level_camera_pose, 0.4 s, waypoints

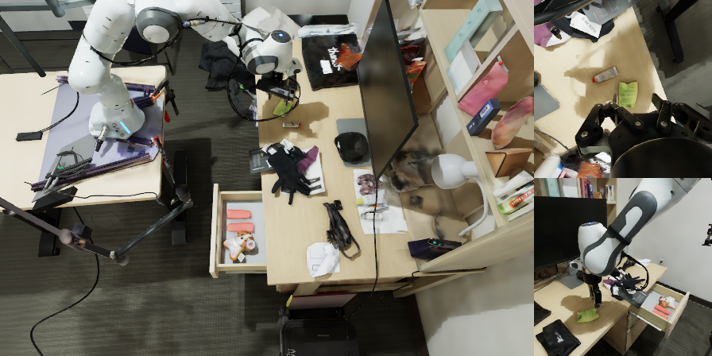R 68 1179 959, 2 100 -2, -91 2 42, 77. Camera 1275, 1 90 44, 100 -1 0
R517795490502600498409502542077

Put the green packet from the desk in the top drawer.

R521797495500600500410500543078
